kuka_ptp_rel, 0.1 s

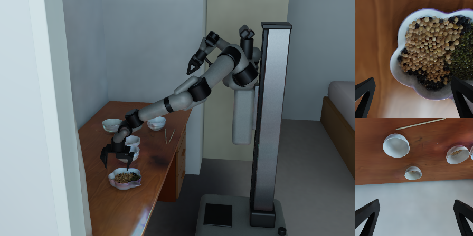R joints 51 82 116 -136 28 -66 -91, 272 -240 370, 55 7 -83, -1 100 8, 89. L joints -54 48 -60 -61 -4 5 -58, 520 367 86, 11 -7 -99, -99 -12 -10, 89. Camera 70 1790 845, 12 -93 -34, -99 -13 0

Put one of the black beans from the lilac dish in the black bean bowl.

L: PTP_REL {A1 -0.87, A2 -0.03, A3 -1.65, A4 0.19, A5 0.23, A6 0.45, A7 0.65}
